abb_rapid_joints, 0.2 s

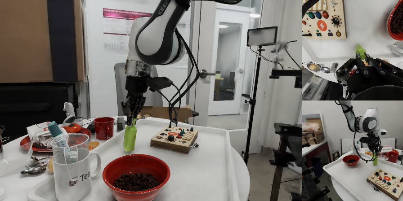R joints -7 42 2 -108 -4 160 -1, 659 -57 119, 14 0 -99, 3 100 0, 19. Camera 348 474 310, 40 -90 -18, -91 -41 2
MoveAbsJ [-7.2,42.4,1.7,-108.4,-3.6,159.9,-1.2], vmax, fine, tool0;
g_MoveTo 19.5;

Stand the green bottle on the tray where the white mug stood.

MoveAbsJ [-7.3,43.4,1.4,-108.5,-3.8,162.2,-1.3], vmax, fine, tool0;
g_MoveTo 5.2;
